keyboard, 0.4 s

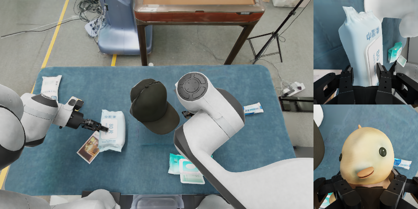R 172 631 256, 30 93 21, 81 -37 45, 73. L -261 769 207, 79 59 -18, 58 -81 -14, 40. Camera 862, -1 92 40, 100 1 0

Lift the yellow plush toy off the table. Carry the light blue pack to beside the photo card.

R> a27 r24 s36 q12 x40 L> f2 s26 e12 x39
